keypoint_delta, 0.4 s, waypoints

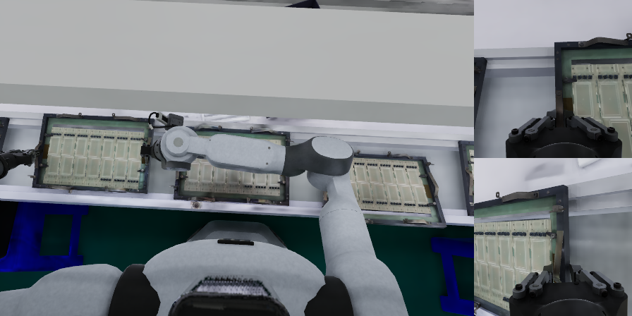R -288 947 252, -51 85 15, 85 52 -1, 26. L -638 943 263, 3 88 47, 100 0 -5, 11. Camera 1022, 0 97 25, 100 0 0

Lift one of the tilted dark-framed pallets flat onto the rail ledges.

R500509486524514498480488499 L501507486490501500513501499
